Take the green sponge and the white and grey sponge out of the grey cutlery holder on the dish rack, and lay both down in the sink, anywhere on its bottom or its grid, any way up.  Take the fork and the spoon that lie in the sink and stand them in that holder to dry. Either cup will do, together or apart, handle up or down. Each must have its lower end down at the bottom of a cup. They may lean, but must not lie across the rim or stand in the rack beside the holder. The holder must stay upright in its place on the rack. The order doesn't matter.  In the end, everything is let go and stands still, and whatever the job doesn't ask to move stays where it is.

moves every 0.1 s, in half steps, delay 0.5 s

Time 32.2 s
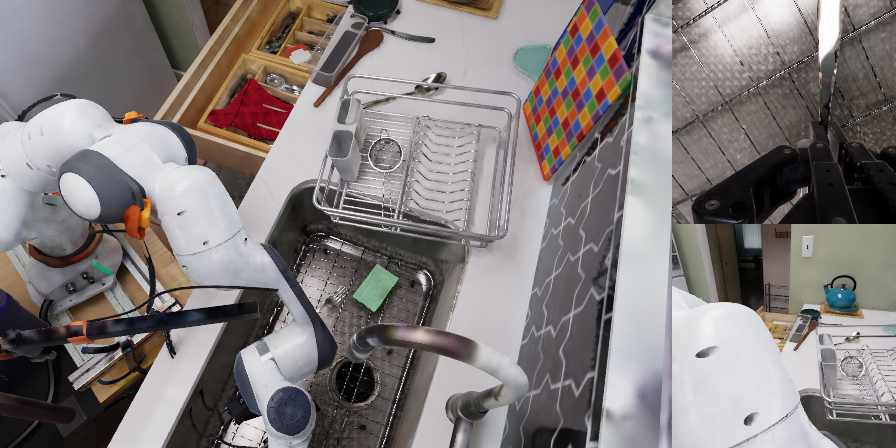C563 R480774263492600498577508563007e429643346

R505456509
R508444513
R508450515
R504460514
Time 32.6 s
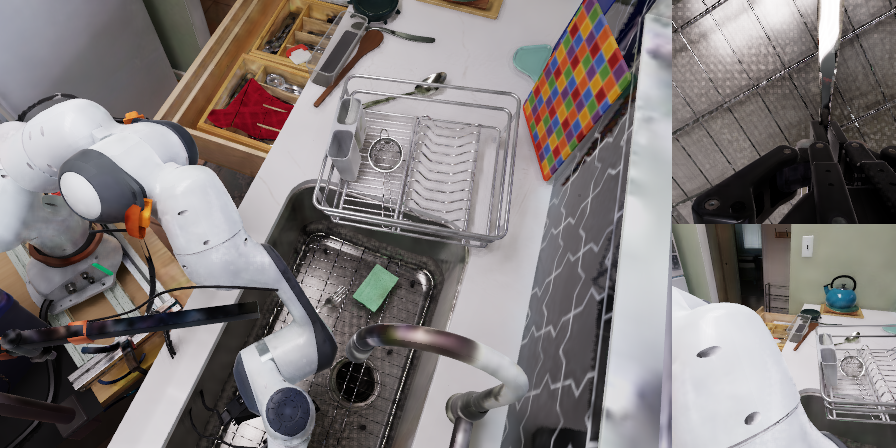C563 R480774263492600498577507563007e429643347

R497470508
R495476505
R494478503
R496480504
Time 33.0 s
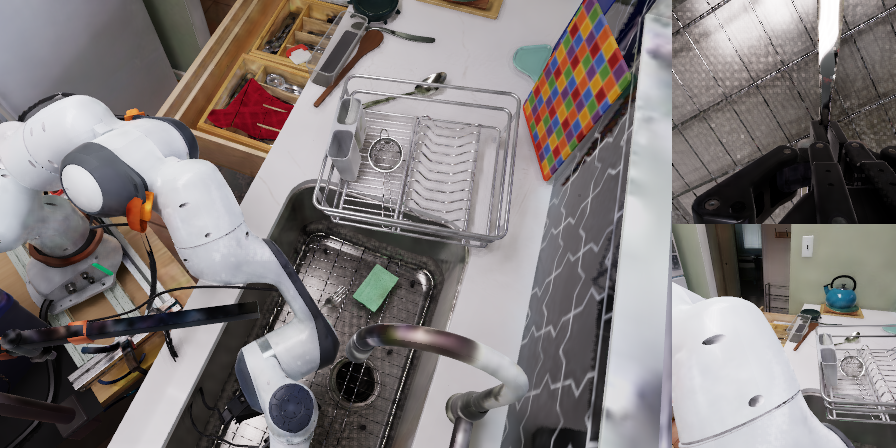C563 R481771264491600497576509564007e429642349

R498484504
R498490504
hold
R500504502
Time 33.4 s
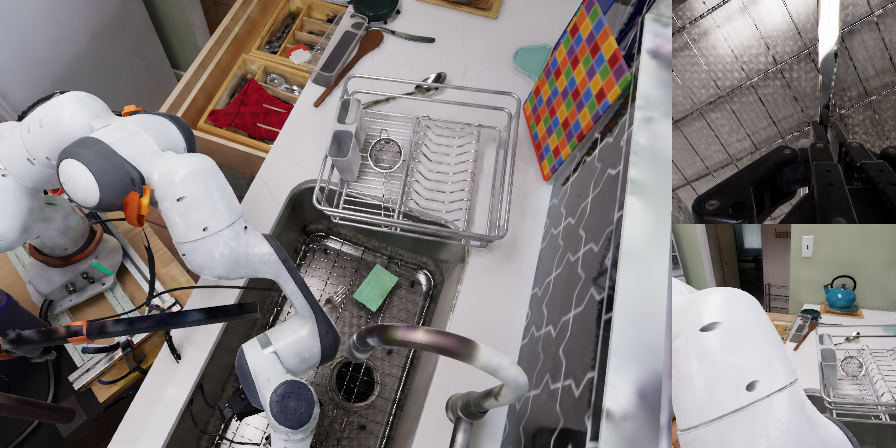C563 R481769265492600497576508564007e428640350

R502506502
R504506500
R504504498
R503504494
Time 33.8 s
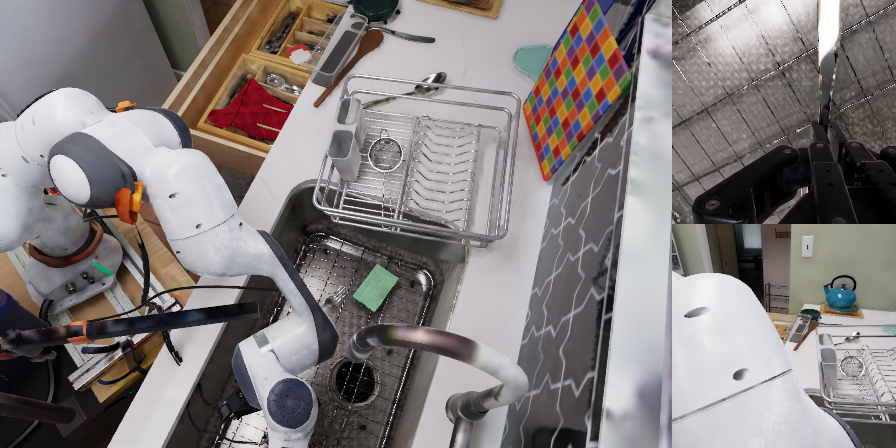C563 R481766265491600498577508563007e427638350

R503502494
R503502494
R503502494
R503502494
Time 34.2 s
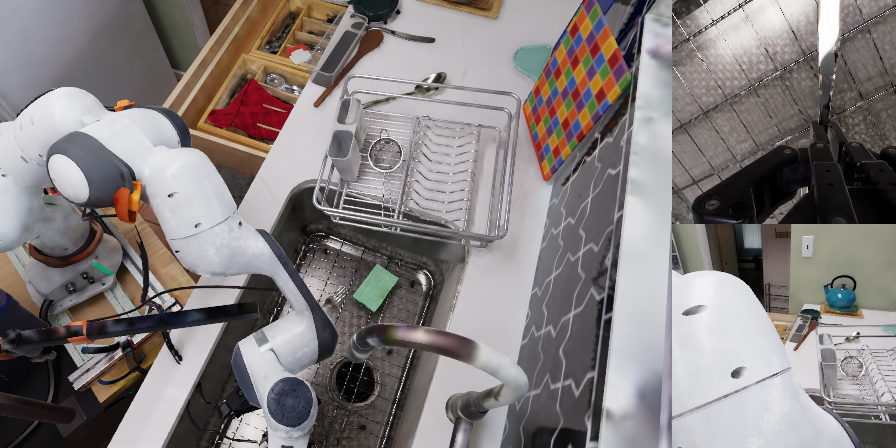C563 R481766266491600498577508563007e427638350

R504502496
R505502495
R505502495
R505502495
R504502496
R502502496
R500504496
R500504496
R500504498
hold
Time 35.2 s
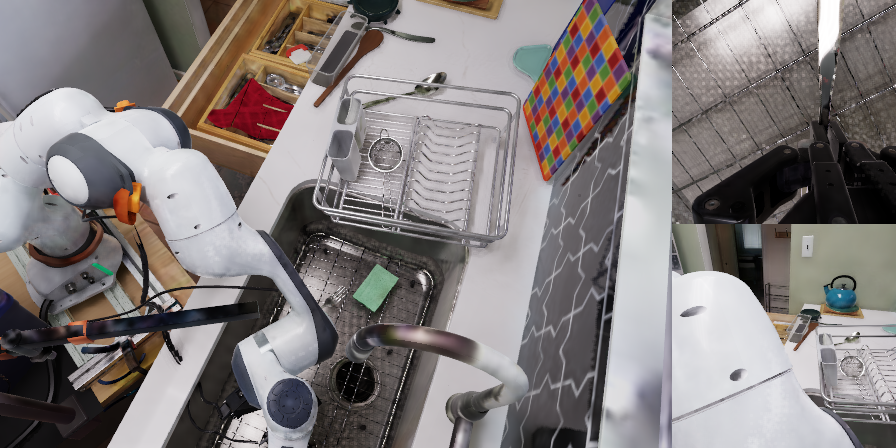C563 R481766266492600498577508563007e427638349

hold
hold
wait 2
R507492529502494498493
R515486557503490494493
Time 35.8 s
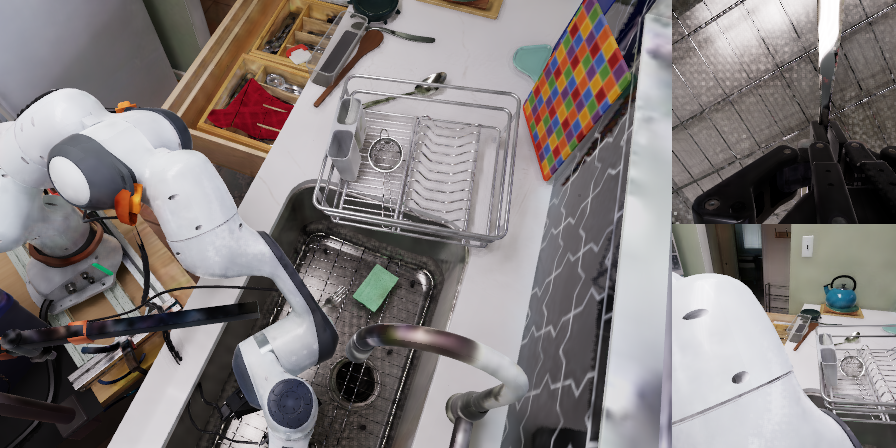C563 R481767265491600498577508563007e427638349

R516482567503488494493
R516474587505486491493
R510468600507484491493
R507464608509482489493
R496468587509486491493
R494466589509486491493
R495466593509484491493
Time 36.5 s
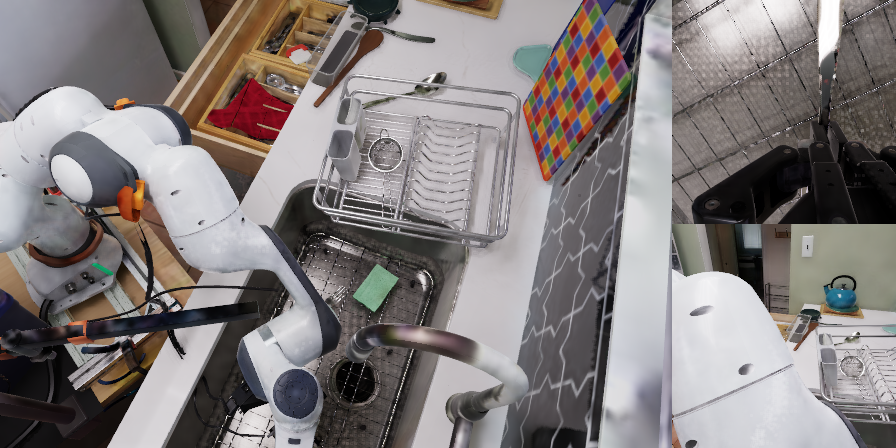C563 R484767270493600497575507566007e427637351

R498466603509482489493
R494470587507486491493
R492470589507486491493
R491468594507486491493
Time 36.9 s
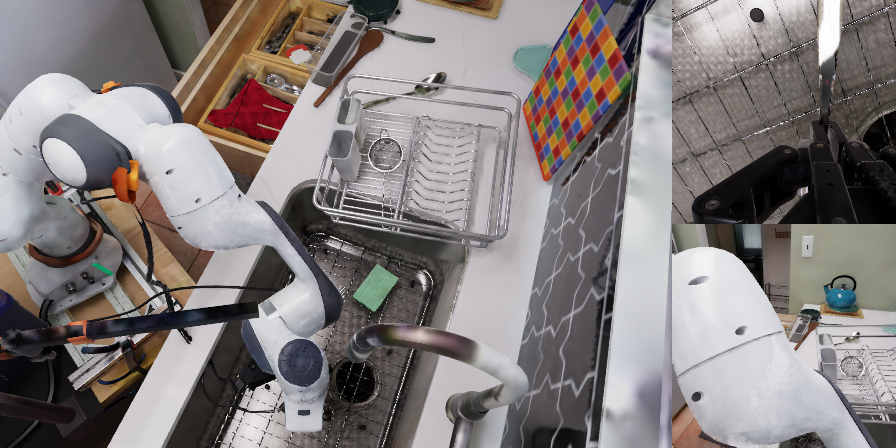C563 R489764281497600499570503571007e424632356

R494466601507484491493
R490470584505488491493
R488464584505488491493
R486456584503488490493
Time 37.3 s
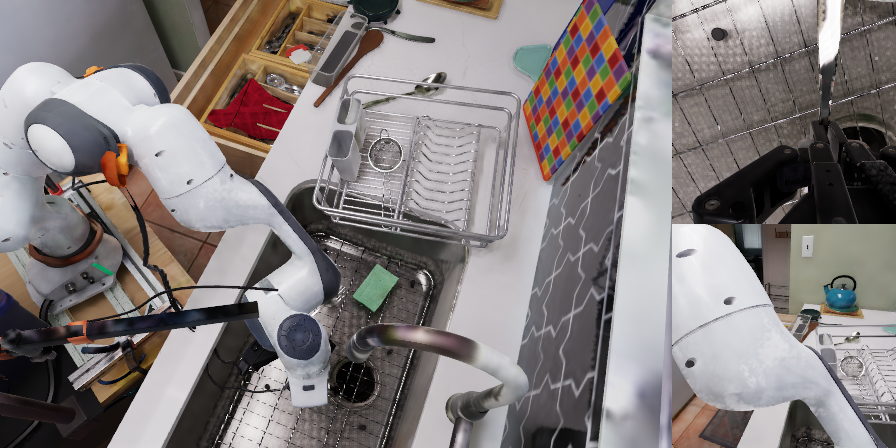C563 R491761292500600501565499576007e421627359

R487448592503486490493
R483456577503490492493
R481430577503490488493
R481406577500492482493
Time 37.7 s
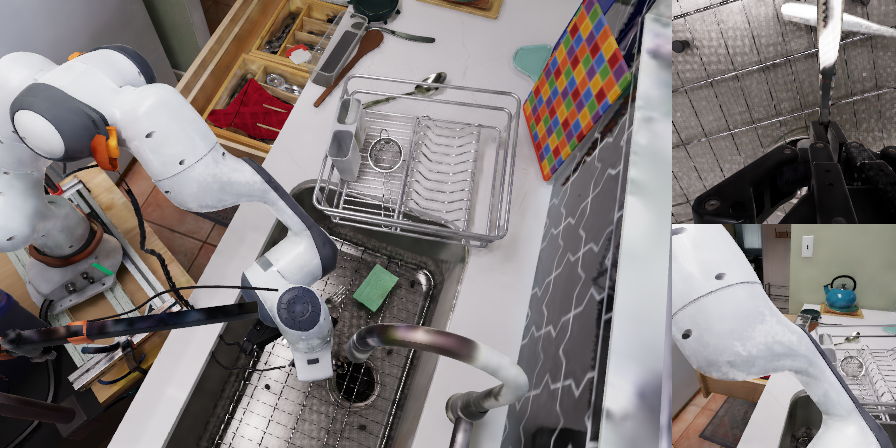C563 R494758304504600502559496580007e417623363

R483376577499496476493
R479356581501498474493
R475348577503500471493
R470348574505502471493
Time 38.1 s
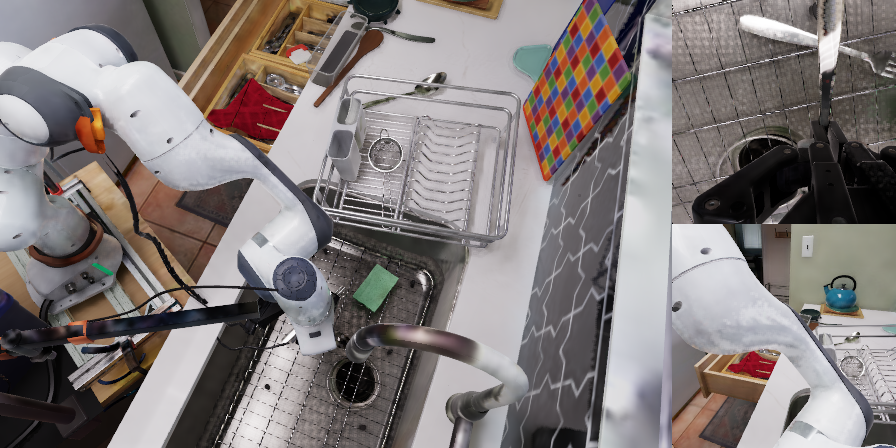C563 R497752314509600502554493584007e411617366

R466352568507502471493
R465356566509502471493
R464360567508502469493
R466364568508504469493
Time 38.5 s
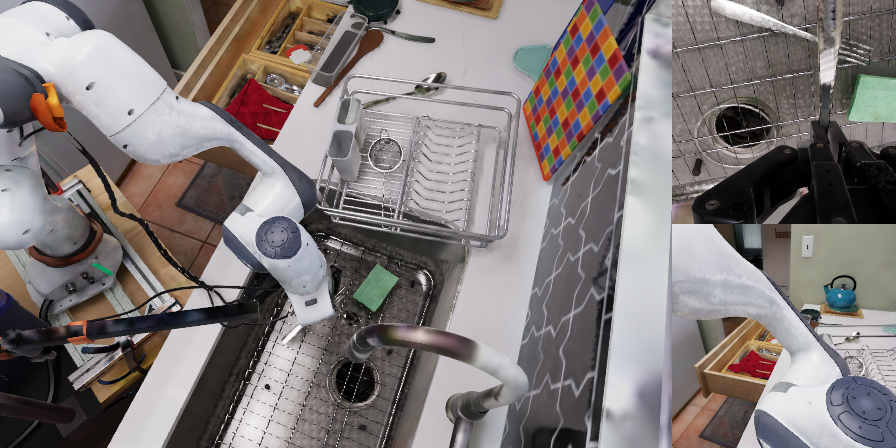C563 R501735322521598498550491586007e399608367

R466366572504504467493
R468366572500506468493
R468370572496508466493
R468376570492510465493
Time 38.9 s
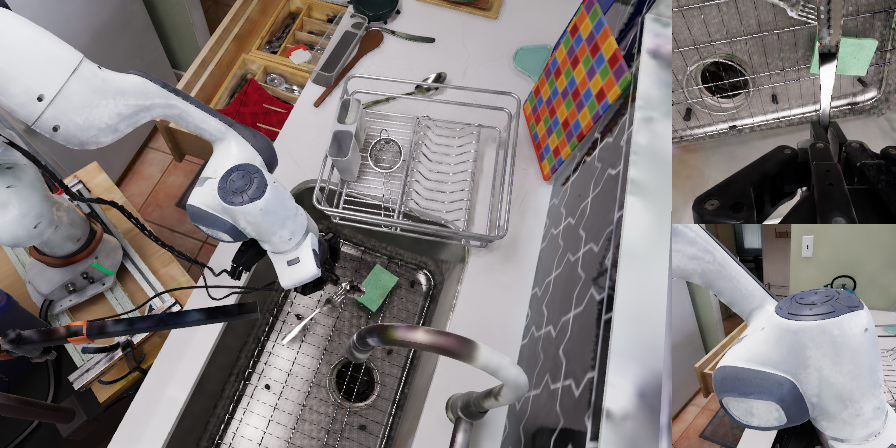C563 R503711328536593494549487586007e379598359

R466386572486514465493
R464394573482516464493
R464408571478520466493
R464420569476522467493
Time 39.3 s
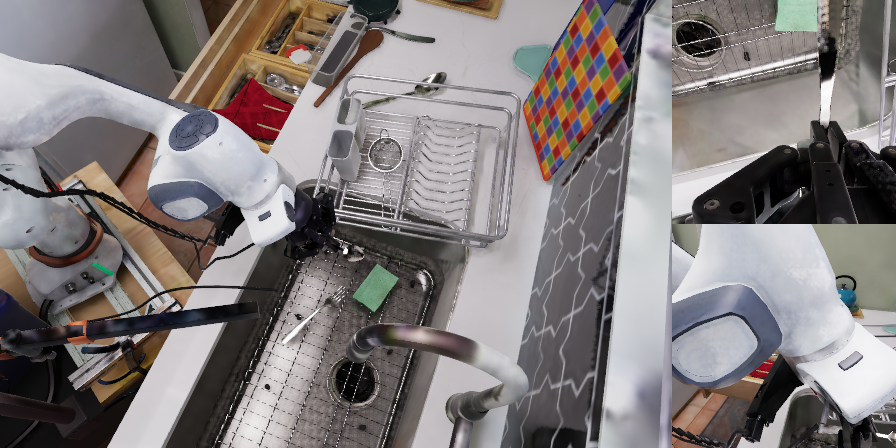C563 R503687337552585491548480585007e361595351

R465436564474524467493
R467446560472526469493
R475462561472528467493
R487470564474528465493
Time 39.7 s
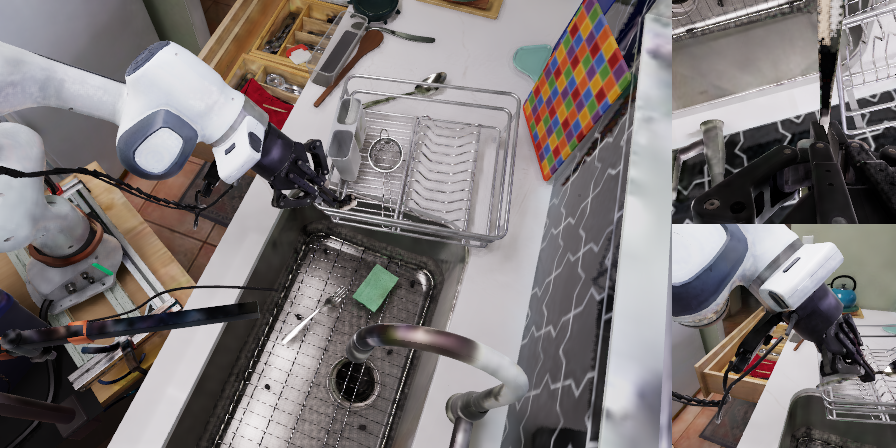C563 R502666348568571480549478585007e347595355

R493480543481522474493
R507498541485518476493
R519512542487516475493
R526522547487516473493
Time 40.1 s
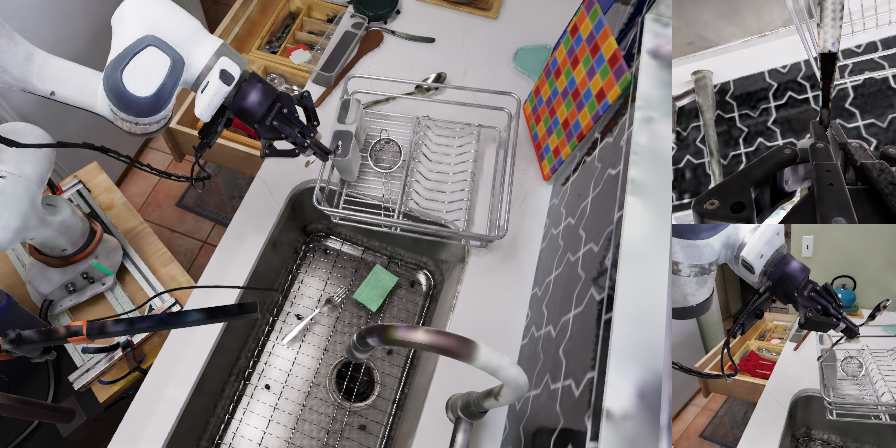C563 R500654362577553465552480583007e340596365

R524524535492512483493
R528530529494508487493
R526528519497508488493
R526528515497508490493
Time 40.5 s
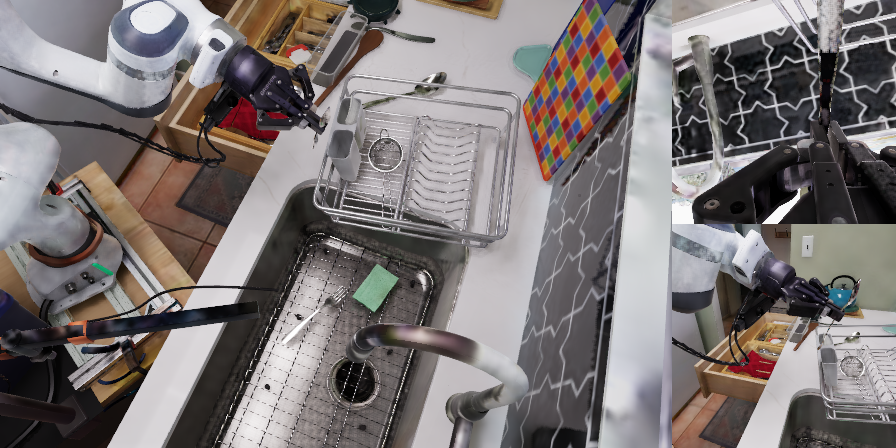C563 R499652373580537453556480581007e339597373

R522530514497506492493
R520526512497506494493
R517522506497506494493
R515518504497506494493
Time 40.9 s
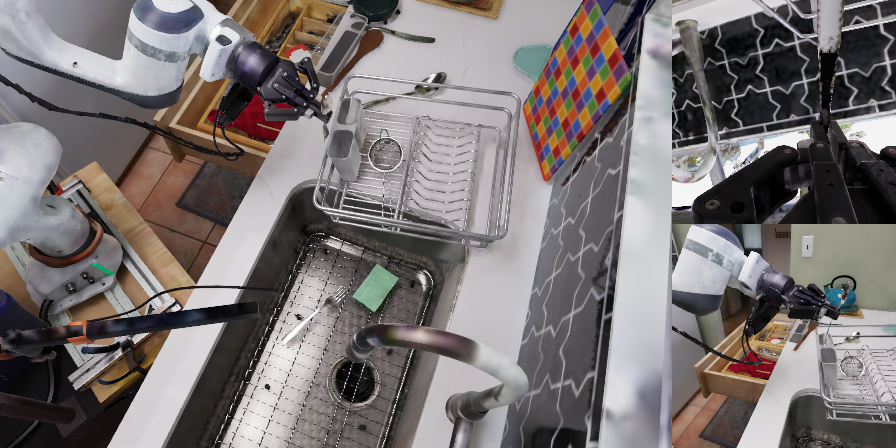C563 R502655380582526449556478580007e345597375

R512518503498506496493
R510518501498506496493
R510518501498506496493
R508514497498506496493
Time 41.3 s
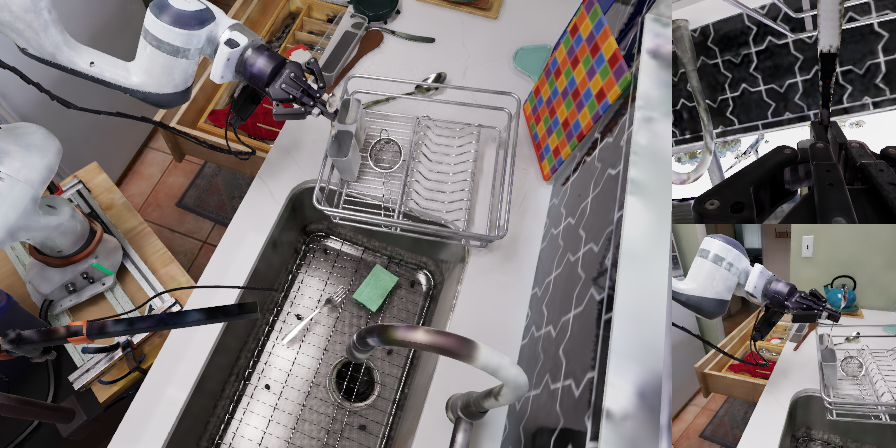C563 R504658384583522448556476579007e351596375

R505512495
R503508492
R501506490
R501504488
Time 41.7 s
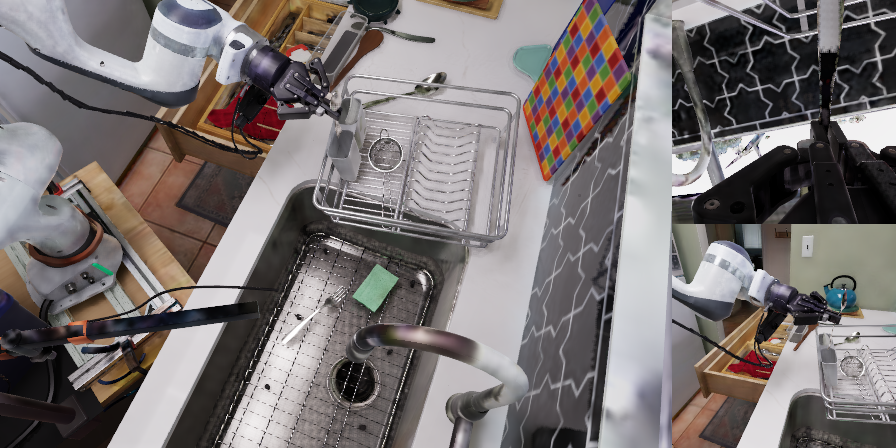C563 R506660386583519447556475579007e355596375

R499504488
R499504490
R499504494
hold
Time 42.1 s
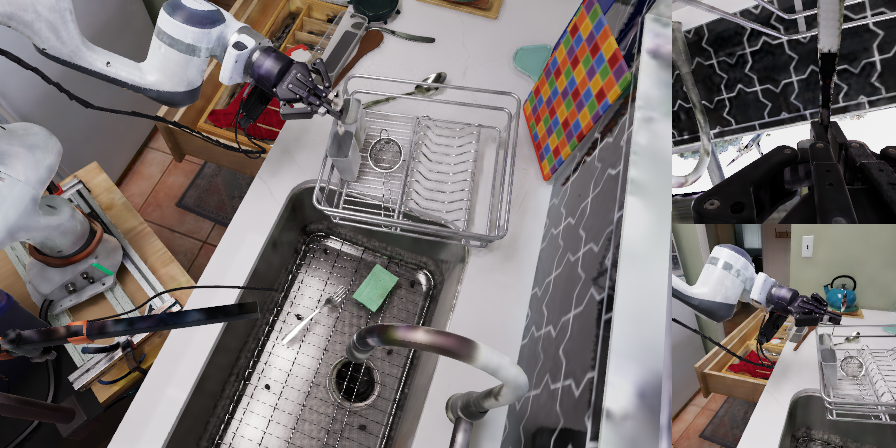C563 R507661387583519447556474579007e357596374

hold
hold
hold
hold
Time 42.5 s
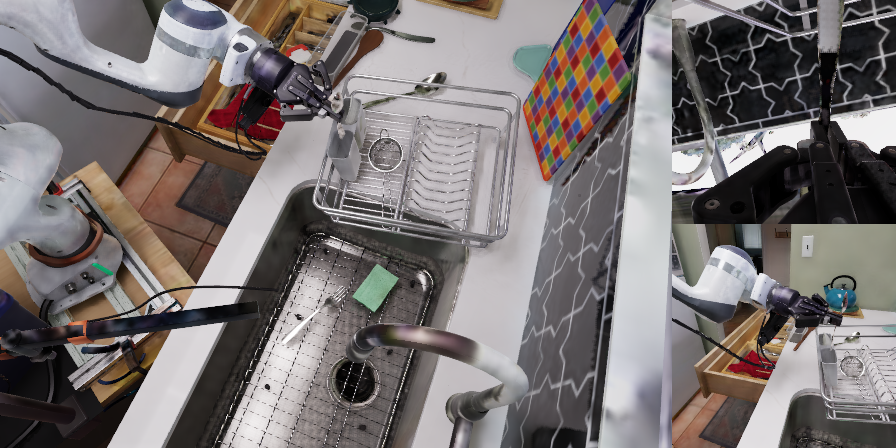C563 R507661386582518445558475578007e358596374

R503524506
R505548511
R510576517
R512596519
R512578515
R512580517500498504493
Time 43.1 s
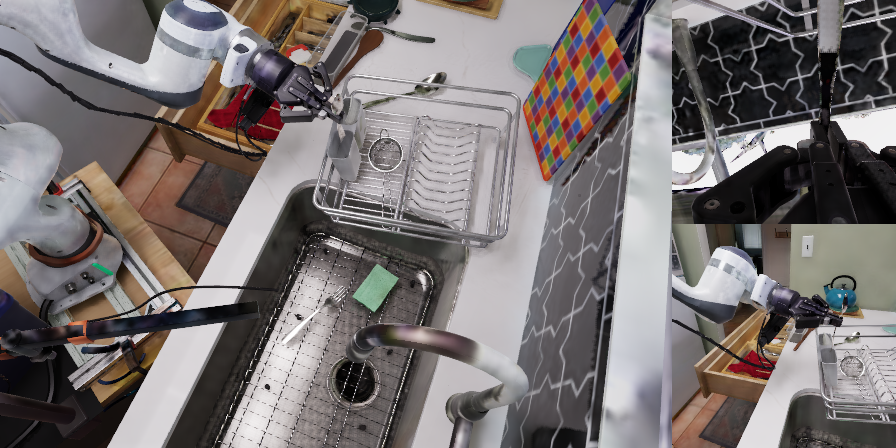C563 R507662386582518445558475578007e359596374

R514580518
R512576519
R512572519
R510550515
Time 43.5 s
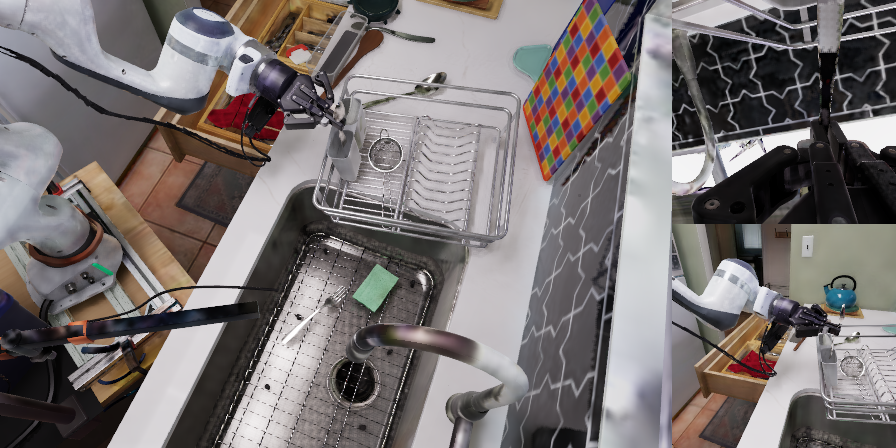C563 R508670388582517445558475578007e366596373

R507530509
R503512506502500500515
R500504504500500500515
R498500502500500500514
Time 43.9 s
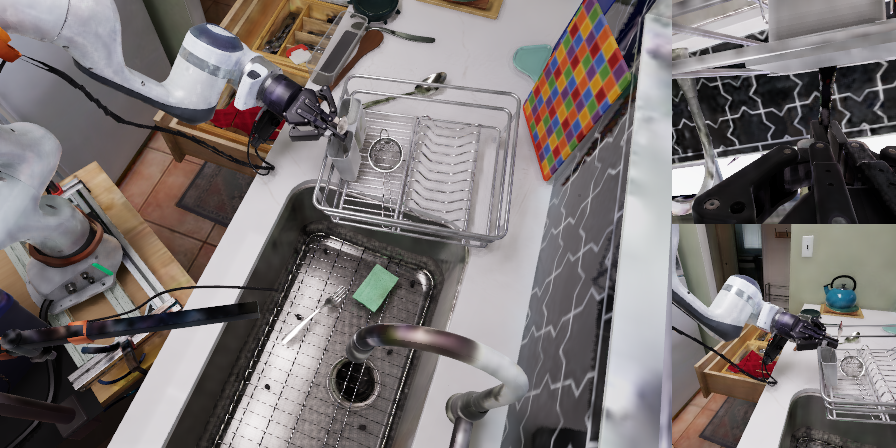C563 R509681389582517446557476579007e375598371

R496502502500500500505
R496504502
R498504498
R498504496
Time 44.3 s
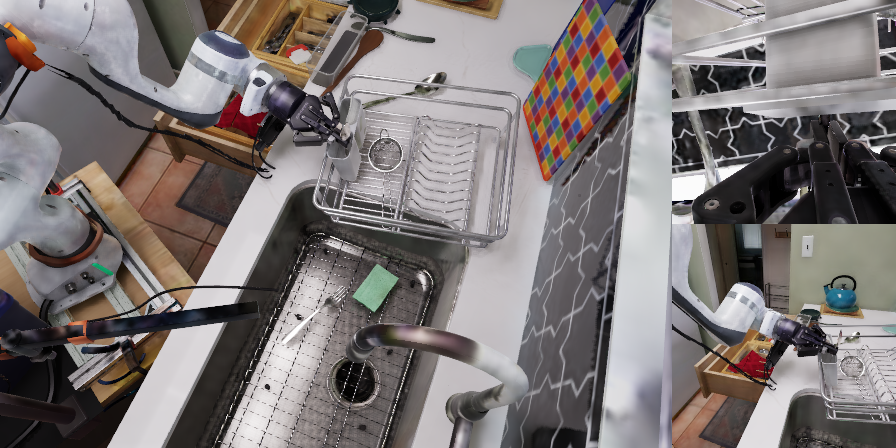C563 R510686391582518446557476578012e381599370

R497504494
R498504496
R498504498
hold
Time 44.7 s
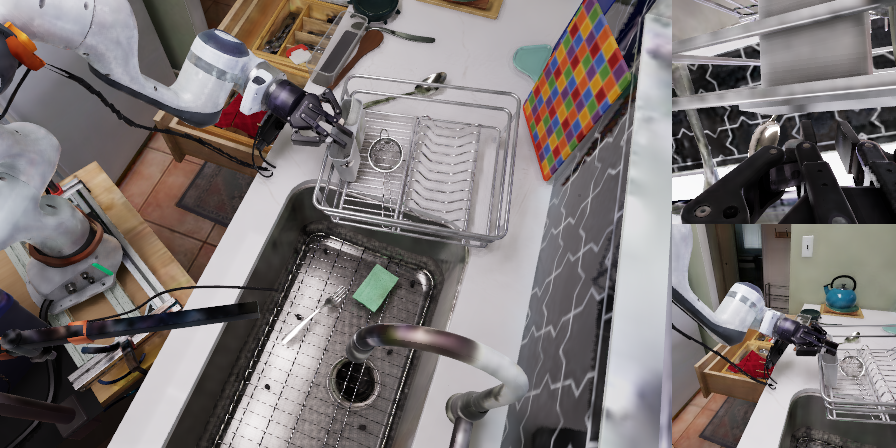C563 R510686391582518446557476579022e381599371

R486496504
R477490509
R459478515500500500516
R444466519500502500516
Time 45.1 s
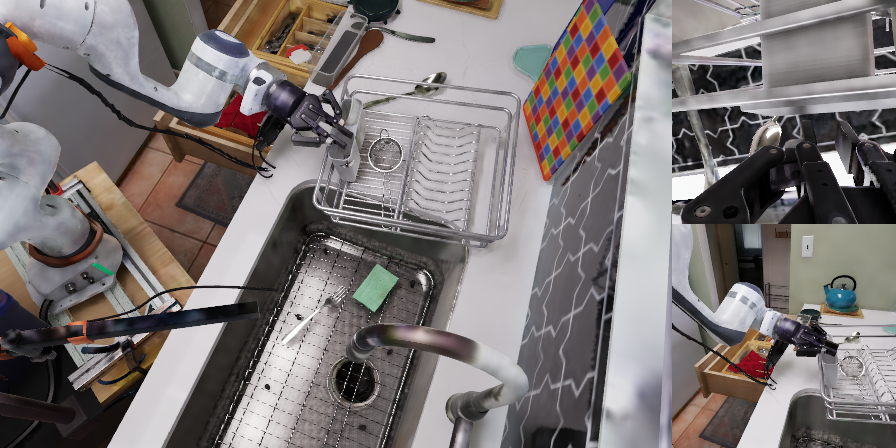C563 R510686391582518446557476578022e381599371

R432442522498502500513
R426422523
R441434515
R458454505
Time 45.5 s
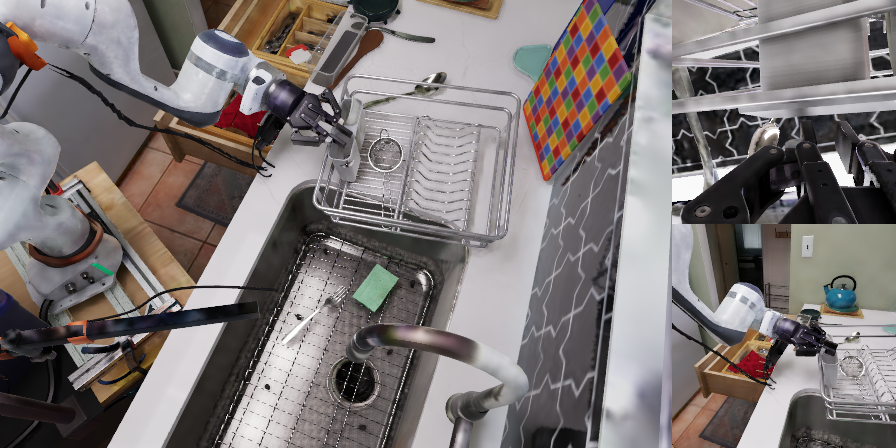C563 R510686392582518446557475579024e381599371

R473478497
R483496492499498506500
R487504493499498506500
R489502495499498506500
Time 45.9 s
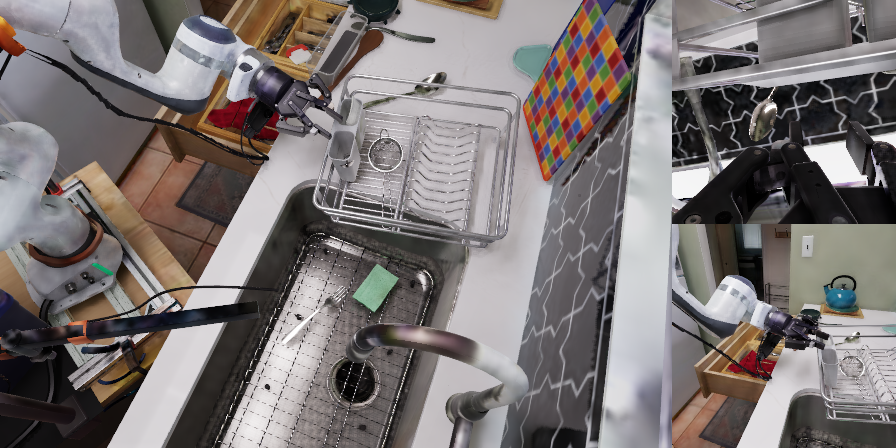C563 R503680396582518445558474578038e374598373

R493498495
R495496495
R498496496
hold
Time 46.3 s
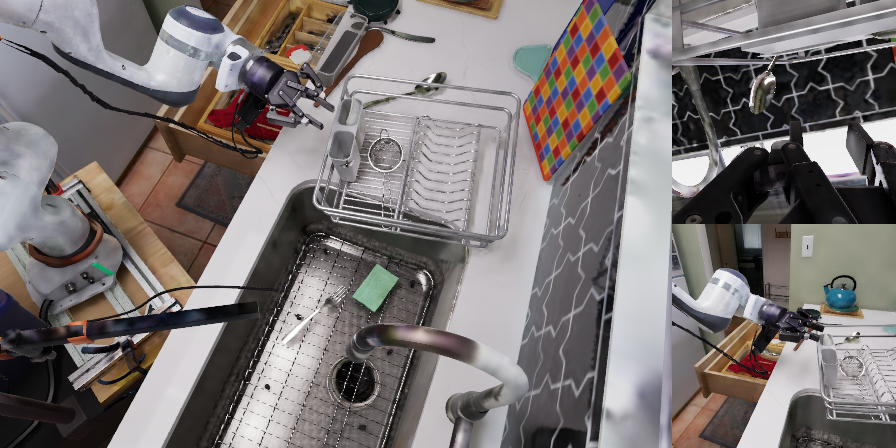C563 R500676397582516445557474578038e367596374

hold
hold
hold
hold
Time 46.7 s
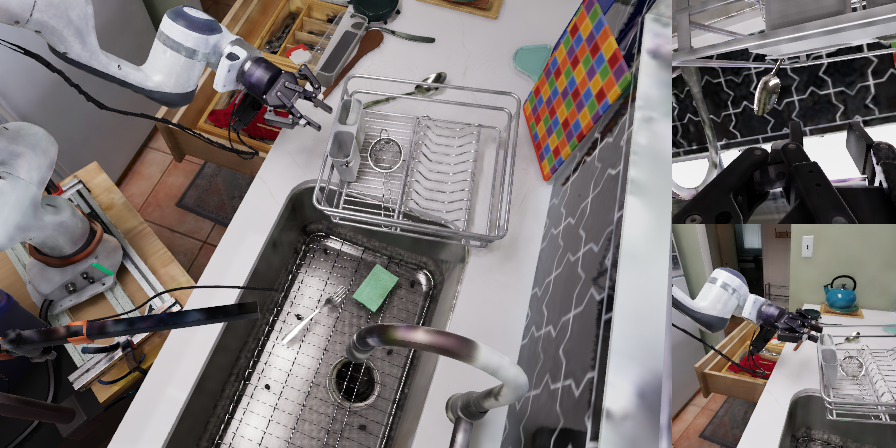C563 R499676396582518446557476578038e365596374

hold
hold
R503496510497494508494
R504492518492488519494
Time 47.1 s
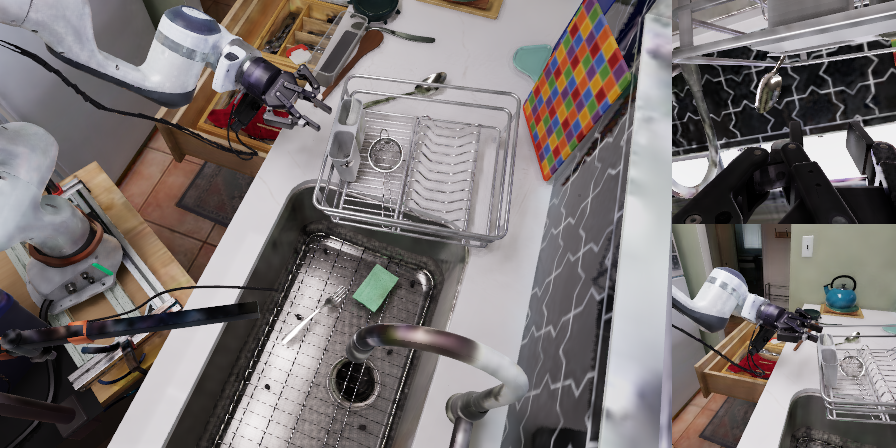C563 R499676396582518446557476579038e364596374

R505484528487480528500
R507472529484474532500
R510466531482470534500
R509464529480468537500
R509468529478468537500
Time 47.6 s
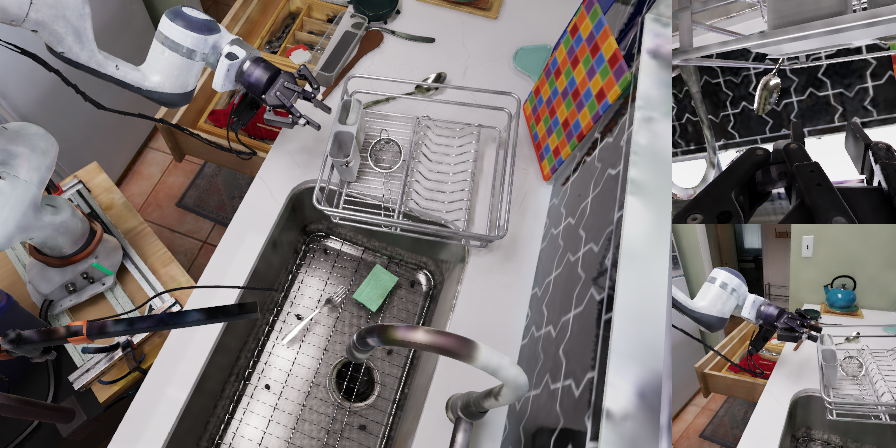C563 R499677397583520447556478580034e364596374

R509470529478468537500
R510476531480468539500
R510478531480466539500
R512480531480466539500
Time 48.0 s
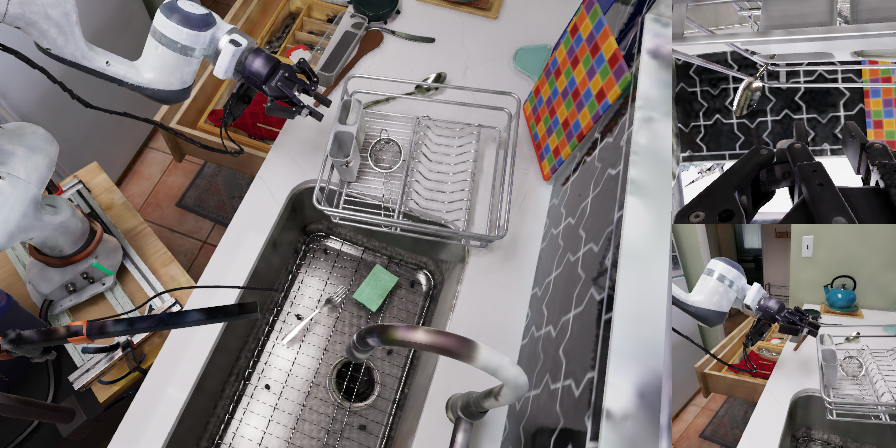C563 R499675402585531456548494588032e358596374

R512484531480464537500
R512486531480464537500
R511490529480464537500
R513494529480464539500
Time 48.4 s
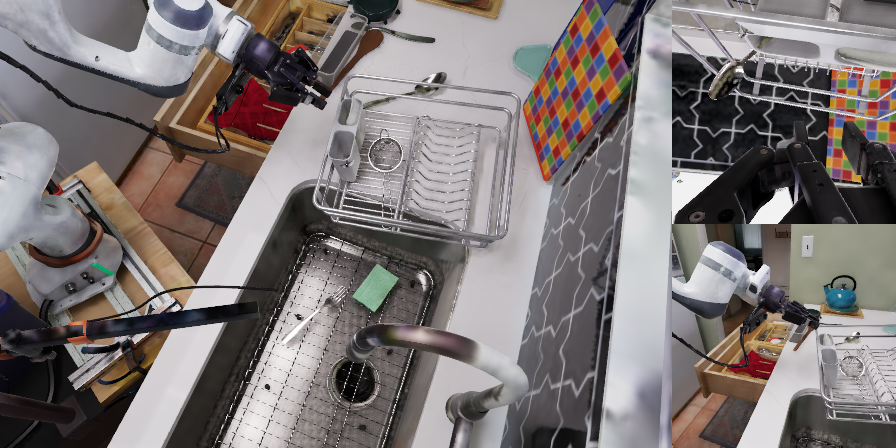C563 R500672406583544466532512594032e354596374

R515498528482462538500
R517504528482460538500
R521508528483460540500
R523514525483460540500
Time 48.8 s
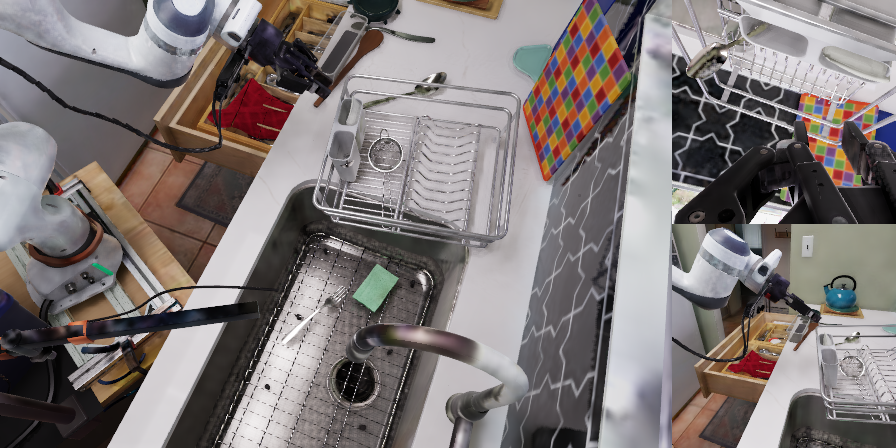C563 R500669410579557475512525596032e353595372

R523516523483460540500
R522520520481460541500
R520522518481460541500
R520524516483460542500
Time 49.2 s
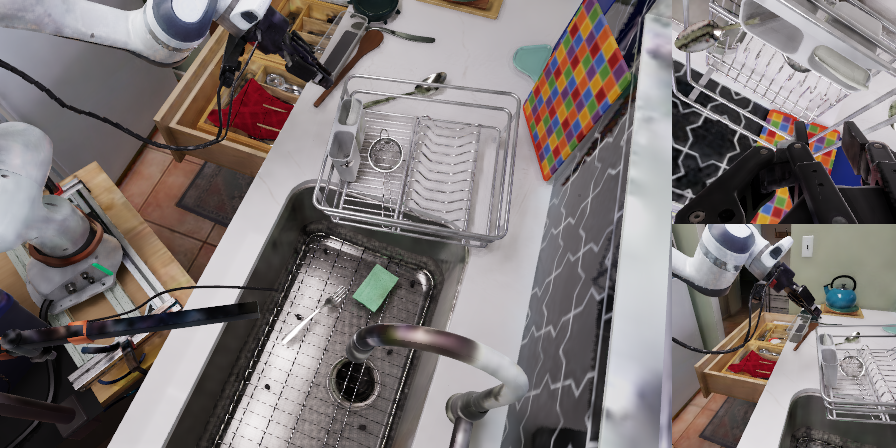C563 R501666413571568484489534593032e354595369

R522526516485460542500
R523530511485458542500
R523532509487456542500
R525536507487456540500
